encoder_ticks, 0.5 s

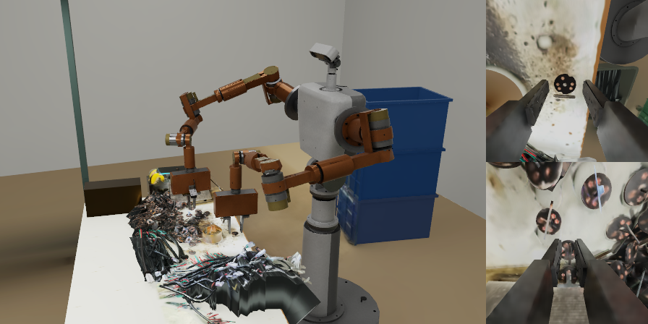R joints -21 77 26 -72 69 91 -25, 508 -111 22, -1 1 -100, 100 -2 -1, 12. L joints 6 71 2 -103 -81 76 -1, 408 143 19, 1 0 -100, -99 12 -1, 35. Camera 941 1674 878, -32 -88 -34, -94 34 0
1808,2925,2349,1227,2835,3088,1766,12,2120,2861,2066,878,1126,2908,2039,35

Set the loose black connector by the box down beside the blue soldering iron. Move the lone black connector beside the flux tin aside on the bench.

1808,2925,2349,1227,2835,3088,1766,10,2128,2863,2071,883,1135,2901,2041,35
